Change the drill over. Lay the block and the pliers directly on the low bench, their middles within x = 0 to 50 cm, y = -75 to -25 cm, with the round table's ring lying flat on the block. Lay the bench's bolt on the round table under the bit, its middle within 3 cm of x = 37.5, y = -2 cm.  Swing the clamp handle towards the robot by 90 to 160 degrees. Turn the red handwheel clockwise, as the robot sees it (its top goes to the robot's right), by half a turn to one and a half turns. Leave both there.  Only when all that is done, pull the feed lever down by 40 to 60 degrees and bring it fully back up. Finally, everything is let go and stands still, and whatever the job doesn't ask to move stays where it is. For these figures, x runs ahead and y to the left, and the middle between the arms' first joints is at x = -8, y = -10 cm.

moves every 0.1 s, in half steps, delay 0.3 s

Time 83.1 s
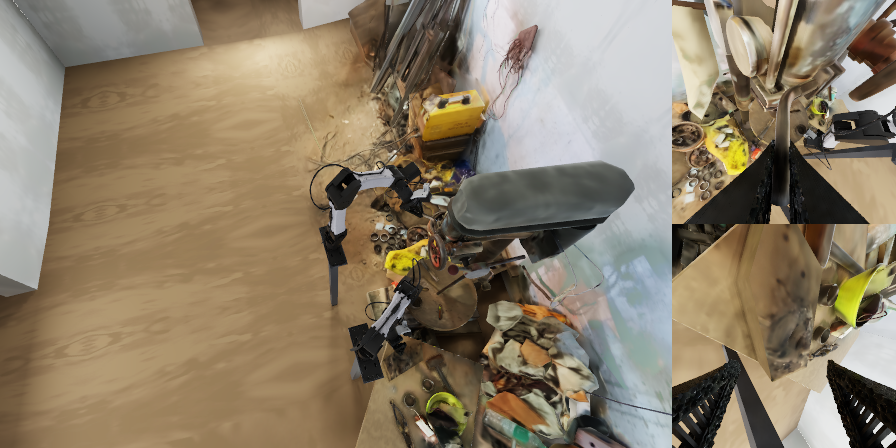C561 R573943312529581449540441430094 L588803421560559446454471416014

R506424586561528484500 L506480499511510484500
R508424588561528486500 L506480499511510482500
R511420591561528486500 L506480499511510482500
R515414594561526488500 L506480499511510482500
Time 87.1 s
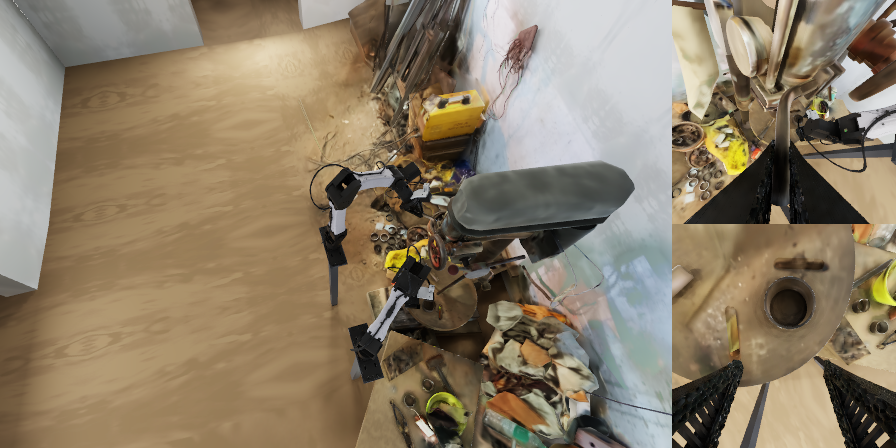C561 R593890359537593494484499401088 L588803421560559446454471416014

R546500489495500479500 L506480499511510482500
R563498484494500473500 L506480499511510484500
R565494486495498471500 L506480499511510482500
R560490494494494473500 L506480499511510482500
R544490501495494479500 L506480499511510482500
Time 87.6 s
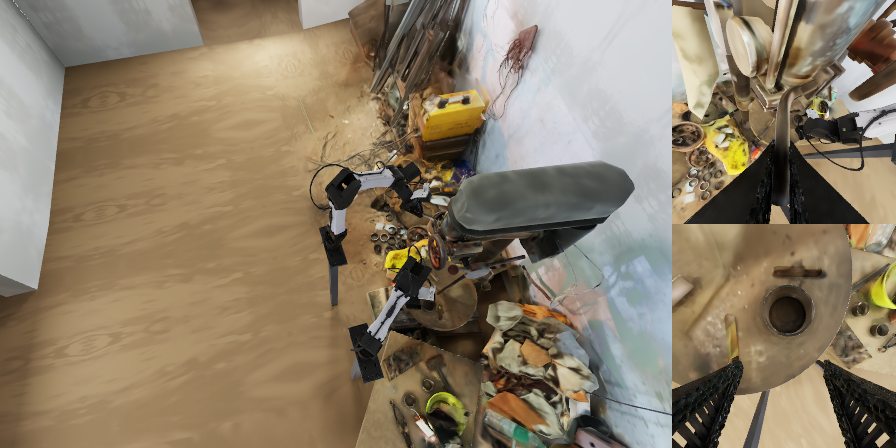C561 R597891357543590492482499402088 L588803421560559446454471416014

R536490502497494483500 L506480499511510484500
R534492502496494485500 L506480499511510484500
R533492499496494485500 L506480499511510484500
R531494499496494487500 L506480499511510482500
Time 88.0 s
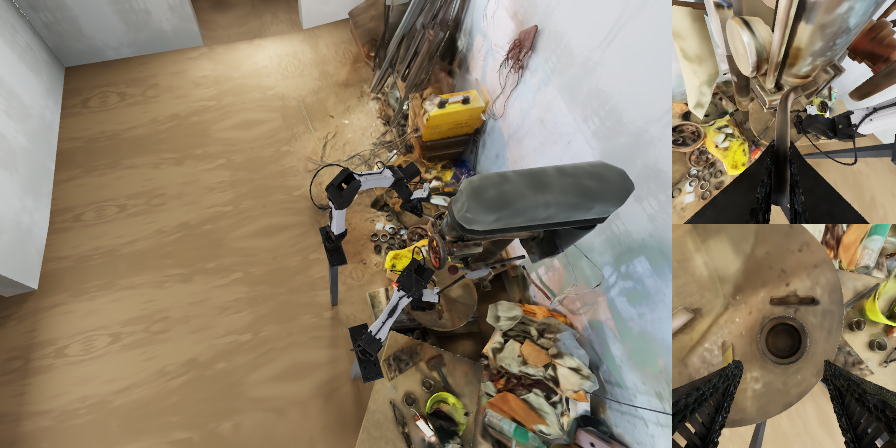C561 R604891355552585490482500402088 L588803421560559446454471416014

R529492499496494487500 L506480499511510482500
R526492500496494487500 L506480499511510484500
R528492501496496487500 L506480499511510482500
R522494502496496489500 L506480499511510482500
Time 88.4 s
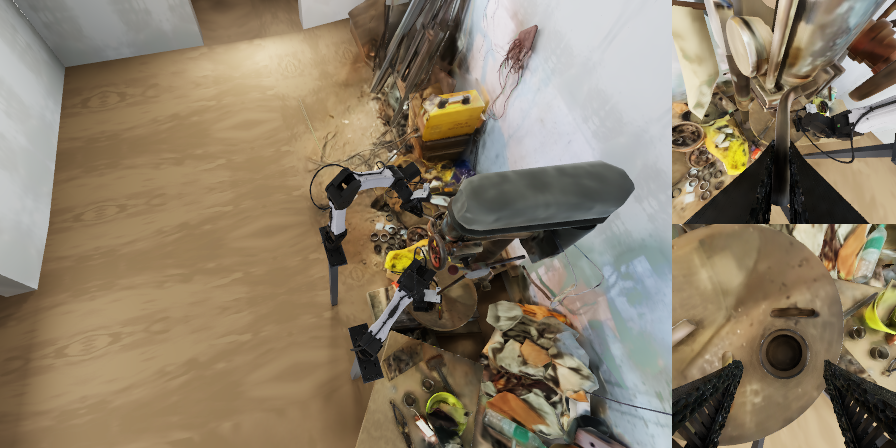C561 R607891355556582490482500402088 L588803421560559446454471416014

R516494503497496493500 L506480499511510482500
R512494504497496495500 L506480499511510484500
R510494504499496496500 L506480499511510484500
R508494503499496496500 L506480499511510482500
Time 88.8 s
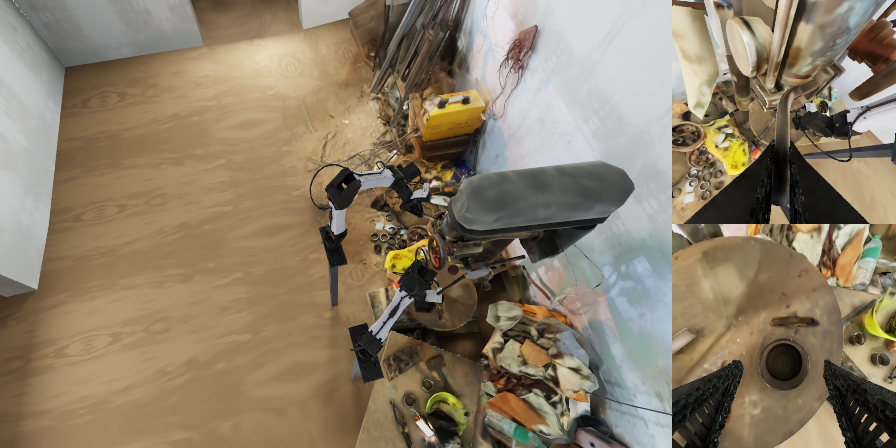C561 R610891354559580490483500402088 L588803421560559446454471416014

R508494503496496497500 L506480499511510482500
R504496501 L506480499511510482500
R504496501 L506480499511510482500
L506480499511510484500
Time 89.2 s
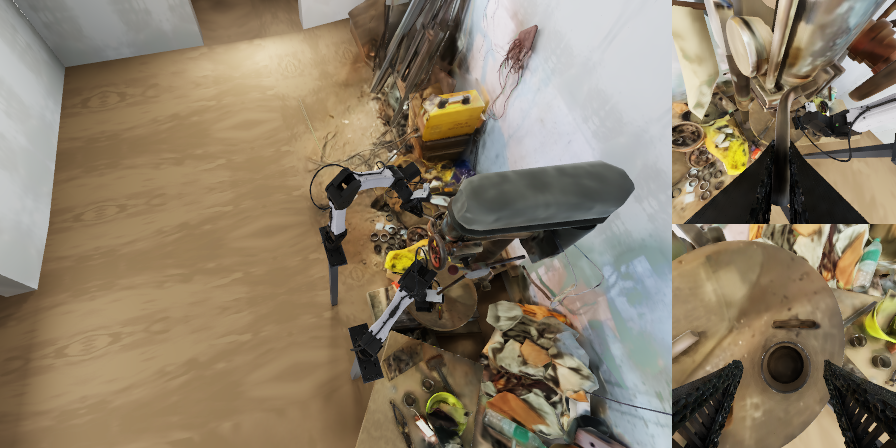C561 R611890355560579490483500401088 L588803421560559446454471416014

L506480499511510484500
L506480499511510482500
L506480499511510482500
L506480499511510484500
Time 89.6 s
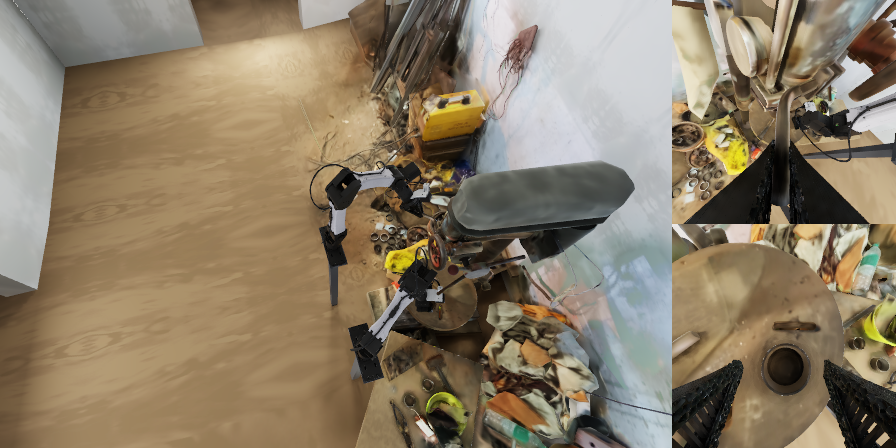C561 R611890355561579490484499401088 L588803421560559446454471416014

L506480499511510484500
R493522493 L506480499511510482500
R490540488497500504500 L506480499511510482500
R490540488 L506480499511510482500
R493540493 L506480499511510482500
R502532502 L506480499511510484500
R505522507 L506480499511510482500
R503522505 L506480499511510482500
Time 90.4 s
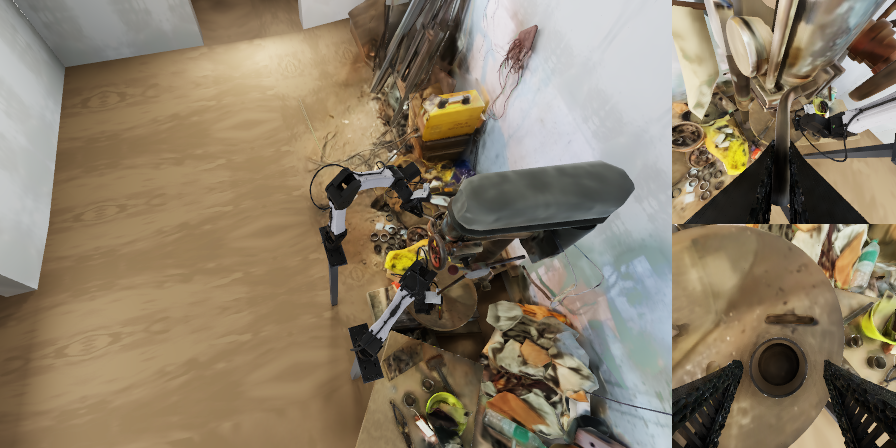C561 R609896352559580487484495401088 L588803421560559446454471416014

R503520505 L506480499511510482500
R503522505 L506480499511510482500
R500522502 L506480499511510484500
R498518500 L506480499511510482500
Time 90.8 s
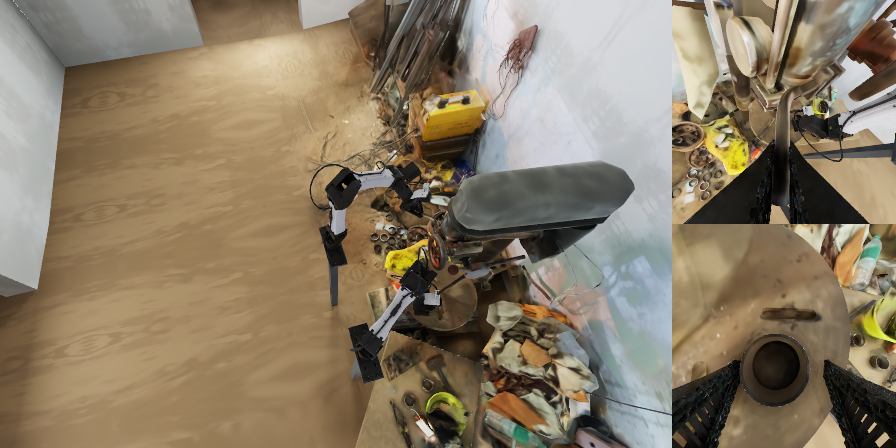C561 R610899352559580488484496401088 L588803421560559446454471416014

R492518497 L506480499511510482500
R494510501502498502460 L506480499511510484500
R497502504502498502460 L506480499511510484500
R495502503502498502460 L506480499511510482500
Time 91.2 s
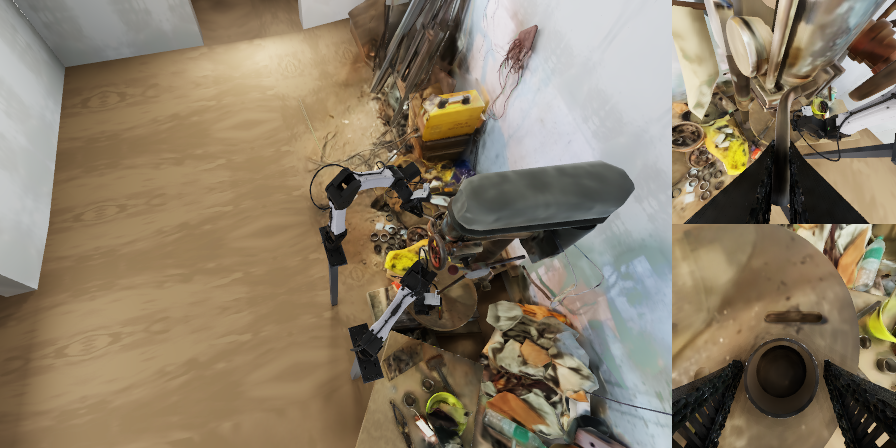C561 R611900353561578489484499401088 L588803421560559446454471416014

R495504503502498502460 L506480499511510482500
R495502503502498502460 L506480499511510482500
R496504501502498502460 L506480499511510482500
R495502503 L506480499511510484500
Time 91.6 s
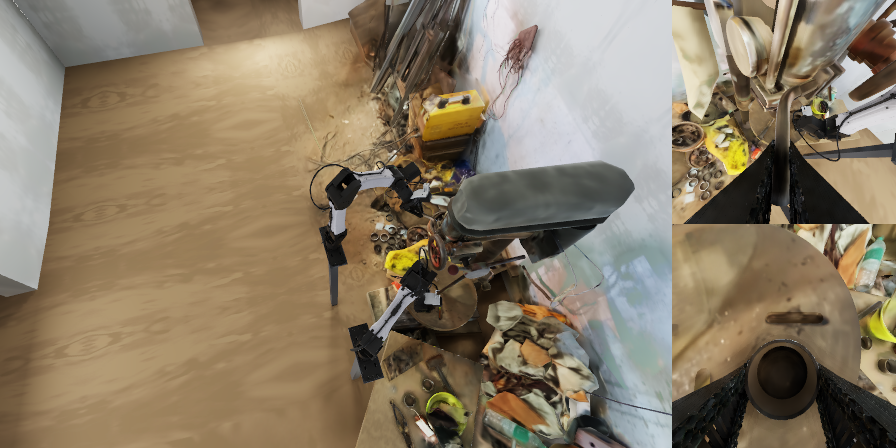C561 R611900354562578489484499401061 L588803421560559446454471416014

R495502503 L506480499511510484500
R495502503 L506480499511510482500
R496504501 L506480499511510482500
R495504503 L506480499511510484500
R495502503 L506480499511510484500
R496504501 L506480499511510482500
R496502501 L506480499511510482500
R496502501 L506480499511510482500
R496504501 L506480499511510482500
R496502501 L506480499511510482500
R496502499 L506480499511510484500
R496502499 L506480499511510482500
R496502499 L506480499511510482500
R496502499 L506480499511510482500
R496502499 L506480499511510484500
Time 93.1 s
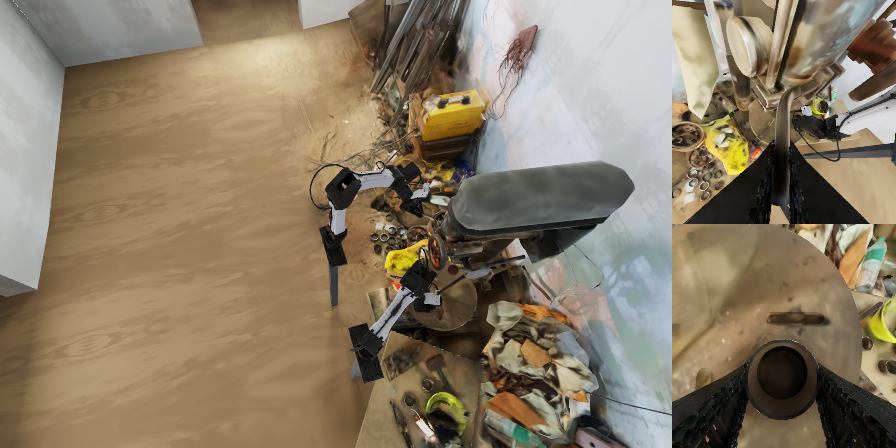C561 R611900354562578490485499401061 L588803421560559446454471416014

R496502499 L506480499511510484500
L506480499511510482500
L506480499511510482500
L506480499511510482500
L506480499511510484500
R498476502502500498490 L506480499511510482535
R499450506503498492490 L506480499511510482535
R492424499506498489490 L505490495510510485520
R497398495505498481490 L505516483507512495500
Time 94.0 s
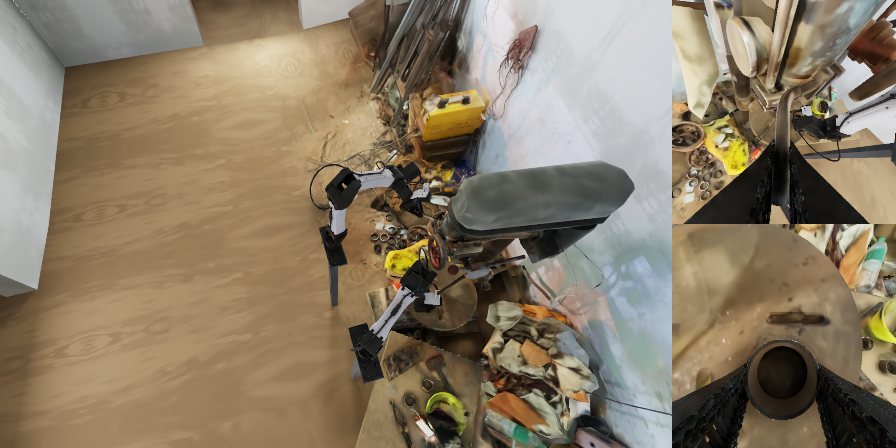C561 R611900354562578490485500401061 L588801422562558447454471416027

R509386506508498473490 L502530486506512501500
R511398506513496468490 L487544492502504511500
R503418492511496467490 L472558499497496520500
R488438472507496471490 L458568507494486527500
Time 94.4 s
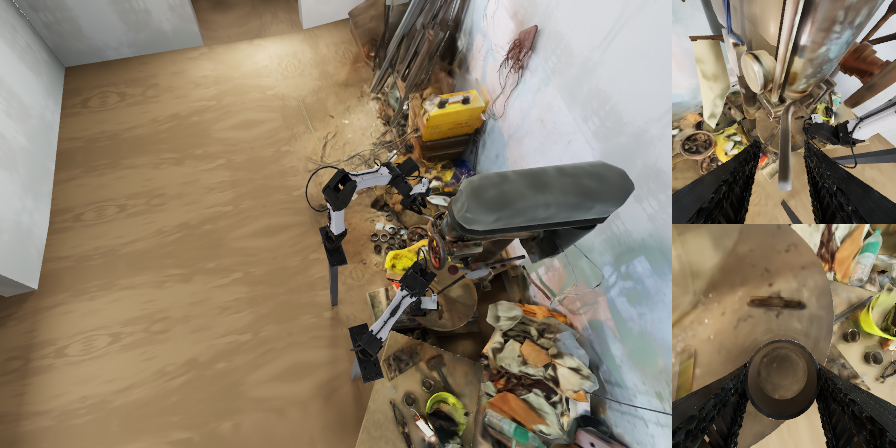C561 R603895347558581490487497401061 L589796423566554448451479415047

R487456469506496473490 L449570514493480533500
R496466477507498471490 L444564519492474535500
R501474484509498471490 L438556522494470538500
R513476496508500473490 L447544516495476532500
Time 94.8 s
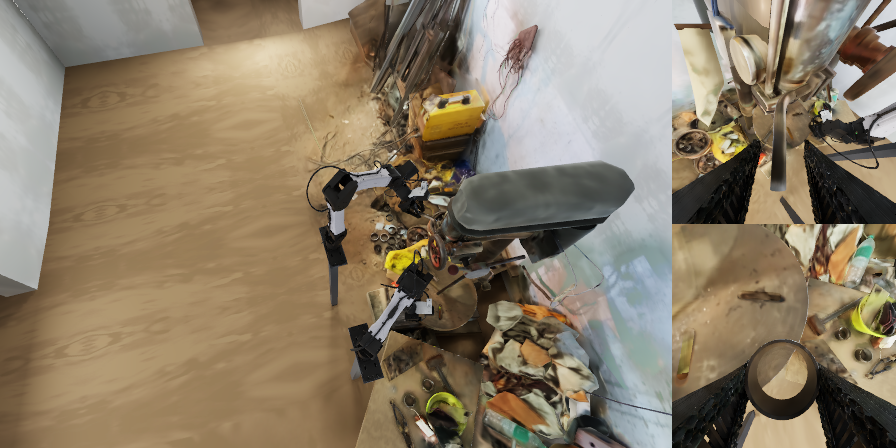C561 R594892338559580492490497401061 L586802422563557447452474416047

R507498483502502476490 L445542511495474534500
R503512472499502480490 L442546511492472535500
R493526458495502481490 L433550511492466539500
R501512468495502481490 L444542509493472533500
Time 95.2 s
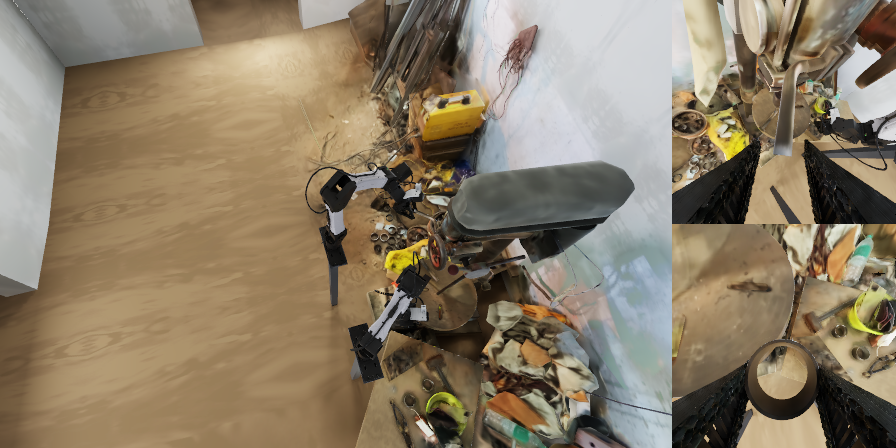C561 R590892334562578496491502400061 L581807425562561452463469413047

R515514472495504481490 L448538508495470534500
R528522476497506479490 L446538507495466534500
R526540464495506483490 L440540508494462536500
R529526472495506483490 L450534508495468532500
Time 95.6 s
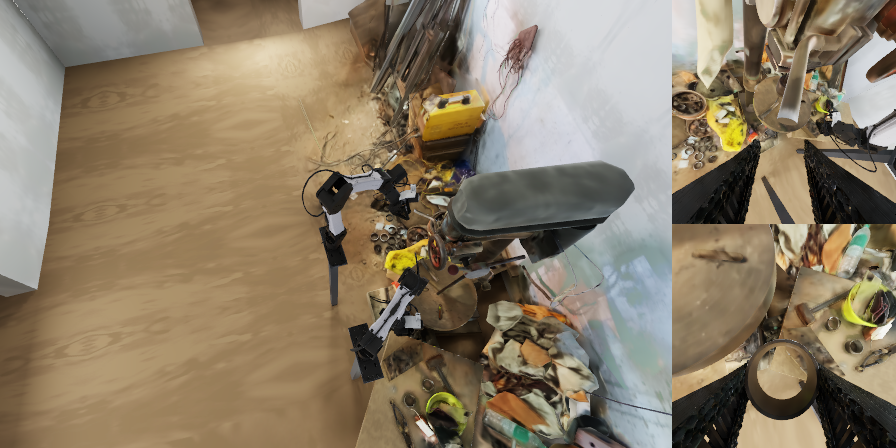C561 R584899327560580494492498400061 L576810426561566456475464410047

R542526478497504483490 L458530509495466528500
R555532489499502484490 L462528508495462528500
R558550481498504488490 L461526506495456528500
R551558472495502491490 L475516506497454520514
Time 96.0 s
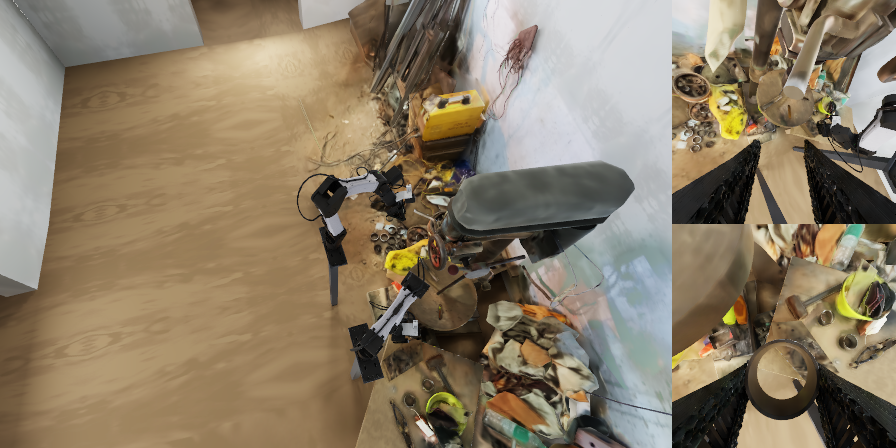C561 R582908320559580489490494401061 L571812426560570462488461409047

R553562474495498491490 L485512504497452516514
R556562481498496489490 L495510503498452512508
R556564483500494488490 L505504505497450506500
R553564486502492488490 L513498506496450499500
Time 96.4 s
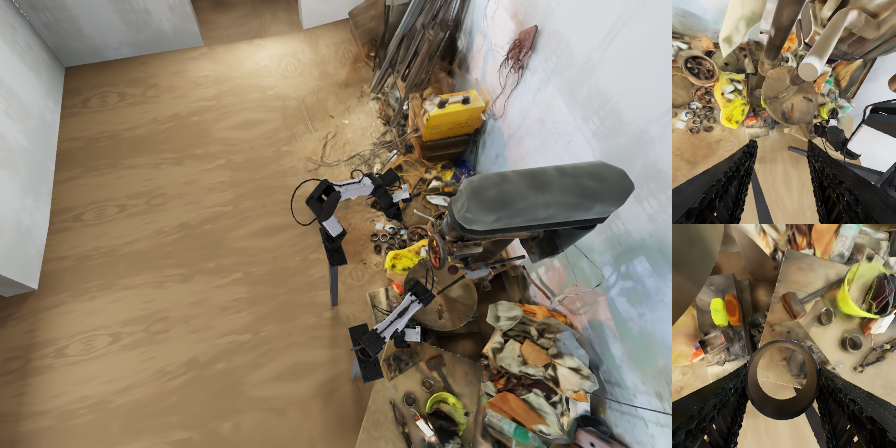C561 R587920315557582488487494401061 L568812425561573471506458409060

R550562490502492486490 L517496507496450497500
R546564493503490484490 L526490504496446489500
R545566497505490483490 L532486501494442485500
R540544501503492484490 L525490508496450487500
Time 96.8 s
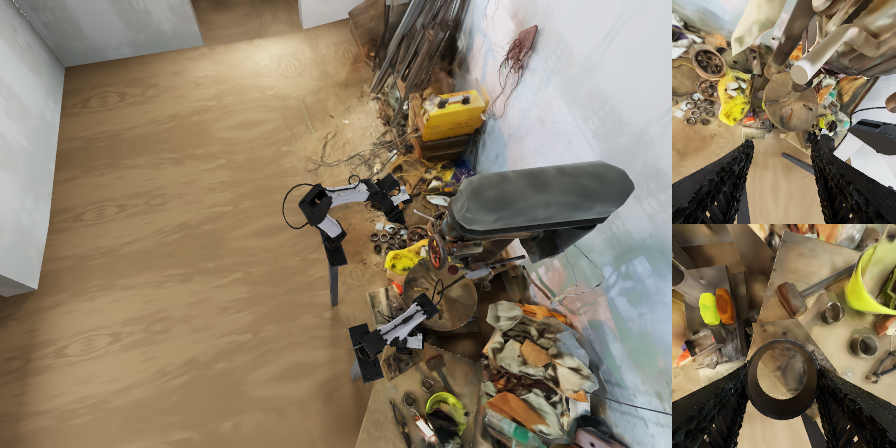C561 R590933310555583490488496401061 L570810422566572479520456413061

R536534500501494484490 L530484513493446481500
R540530504501494482490 L535482512492442474500
R539534506501496482490 L535478500489440468500
R534532502499498484490 L536468500488438462500
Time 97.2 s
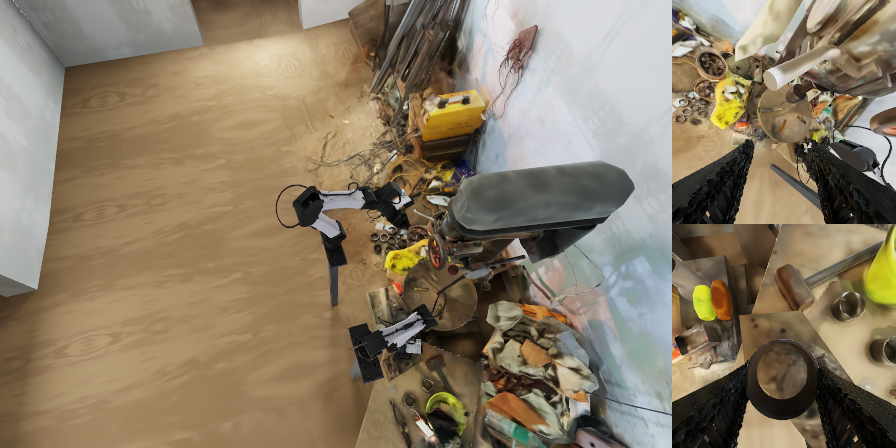C561 R591945309555583494491499400061 L573808417573567487531450419061

R530514501498500486490 L533456507485436457500
R533500499496500485490 L531450509481438454500
R531490497496502487490 L524442512476440451500
R531490497496502487490 L520436513472442449500
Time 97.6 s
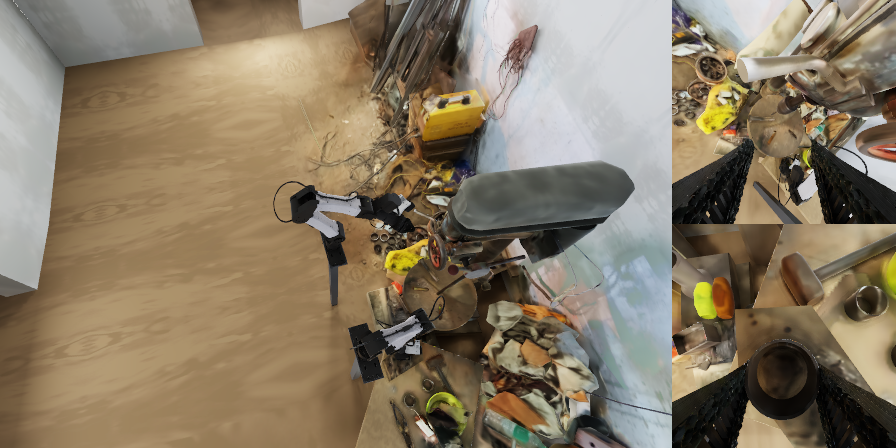C561 R592952310557582498494502400061 L577807410582557496537441428061

R529490497496502487490 L512430512470444448500
R529490497496502487490 L509426510466448448500
R523490496496502489490 L503426507462450447500
R519490495495502491490 L497428508460452449500
